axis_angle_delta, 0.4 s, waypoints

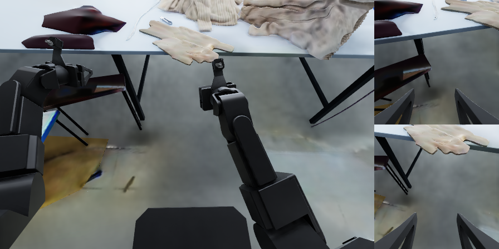R 604 -60 84, 81 15 -57, 18 -98 0, 55. L 703 396 88, 81 -20 -55, -24 -97 -1, 56. Base. Camera 220 27 507, 51 -1 -86, -2 -100 0

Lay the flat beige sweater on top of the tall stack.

right position: 0.0 0.3 0.2; rotation: 0.72 0.40 -0.57 0.7; gripper: 5.6
left position: 0.3 0.7 0.4; rotation: -0.44 0.21 -0.87 0.5; gripper: 5.6
base: 0.0 0.0 0.0
